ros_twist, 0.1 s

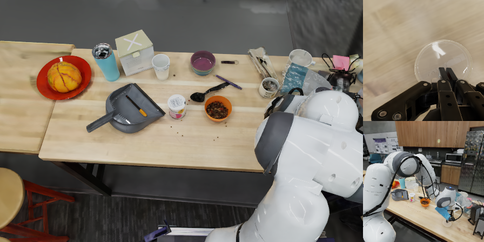R 438 -266 20, -1 -2 -100, 49 87 -2, 7. Camera 24 171 1027, 45 1 -90, -1 -100 -1

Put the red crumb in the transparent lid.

twist: {linear: {x: 0.001, y: -0.001, z: 0.006}, angular: {x: 0.00, y: 0.00, z: 0.00}}
gripper: {position: 0.000}
